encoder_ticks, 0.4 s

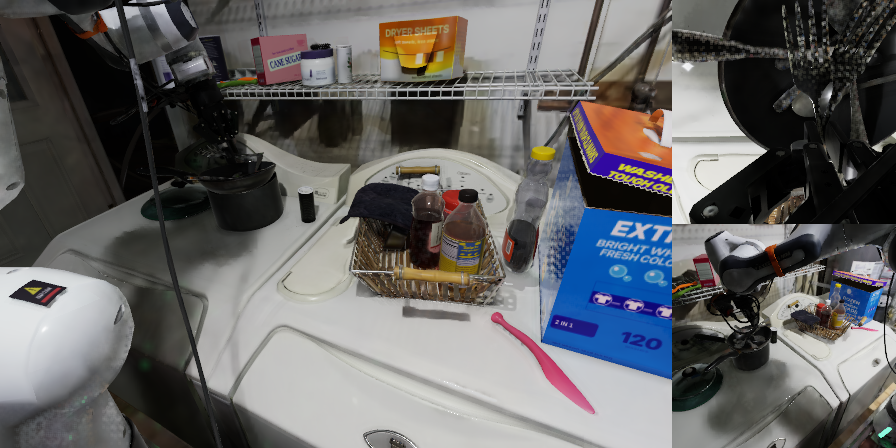R joints 22 19 11 -92 -19 101 126, 562 265 197, 1 -29 -96, 100 5 -1, 9. Camera -17 -358 452, 74 44 -51, 47 -88 -7
2301,2263,2169,1003,1830,3198,3487,9

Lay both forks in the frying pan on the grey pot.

2313,2347,2162,1062,1815,3202,3550,0
